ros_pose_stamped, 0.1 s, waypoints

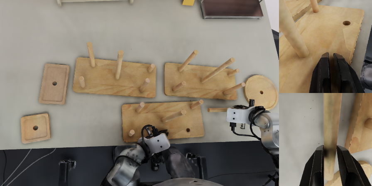R 282 -287 27, 39 1 -92, 92 3 39, 15. L 190 -3 22, 48 -79 -40, -87 -48 -9, 5. Camera 146 204 704, 26 -15 -95, 0 -99 16
right_pose: {position: {x: 0.2818, y: -0.2868, z: 0.0268}, orientation: {x: 0.680, y: 0.705, z: 0.141, w: 0.143}}
right_gripper: {position: 0.0147}
left_pose: {position: {x: 0.1899, y: -0.0028, z: 0.0217}, orientation: {x: 0.708, y: -0.444, z: 0.491, w: 0.246}}
left_gripper: {position: 0.0047}

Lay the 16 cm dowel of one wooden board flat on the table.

right_pose: {position: {x: 0.2873, y: -0.2947, z: 0.0353}, orientation: {x: 0.685, y: 0.696, z: 0.149, w: 0.157}}
right_gripper: {position: 0.0000}
left_pose: {position: {x: 0.1891, y: -0.0018, z: 0.0185}, orientation: {x: 0.707, y: -0.444, z: 0.492, w: 0.246}}
